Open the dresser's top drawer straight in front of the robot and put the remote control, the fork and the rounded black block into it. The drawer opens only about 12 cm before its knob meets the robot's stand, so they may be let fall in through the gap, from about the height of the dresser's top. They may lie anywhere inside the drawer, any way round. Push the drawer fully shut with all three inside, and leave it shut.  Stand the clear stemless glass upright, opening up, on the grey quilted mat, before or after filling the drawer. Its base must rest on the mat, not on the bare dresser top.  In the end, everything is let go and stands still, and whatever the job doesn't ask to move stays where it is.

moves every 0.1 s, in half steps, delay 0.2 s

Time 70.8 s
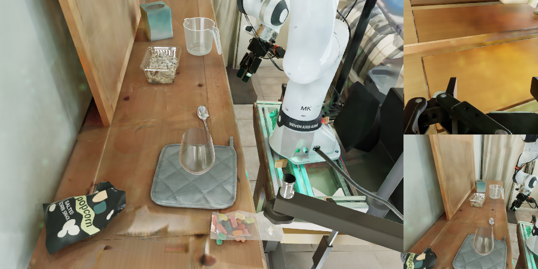C542 R540668515455581463514466407087e555521466

hold
hold
hold
hold
hold
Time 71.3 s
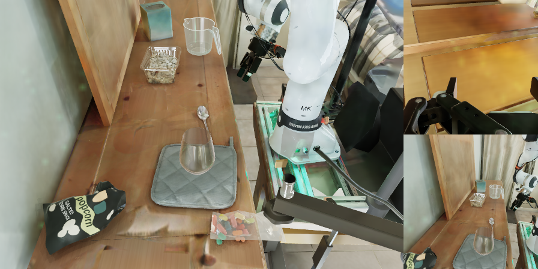C542 R541668515455582464513466407087e556520465

hold
hold
hold
hold
hold
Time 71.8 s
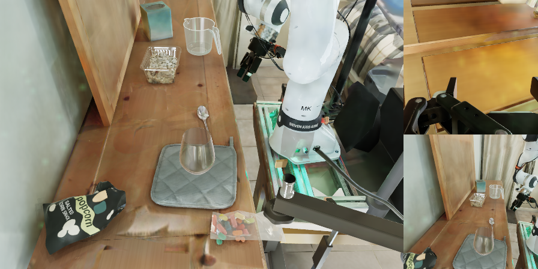C542 R541668515455582464513466407087e556520465

hold
hold
hold
hold
hold
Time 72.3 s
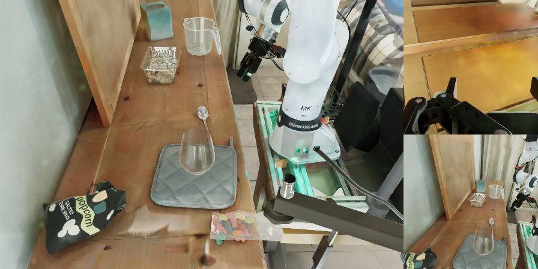C542 R541668515455582464513466407087e556520465

done
